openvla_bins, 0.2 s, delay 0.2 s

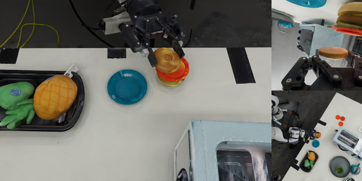R 68 -68 549, 38 88 -29, 89 -26 36, 64. Camera 564, 1 -46 -89

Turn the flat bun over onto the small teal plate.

119 130 127 114 58 145 157
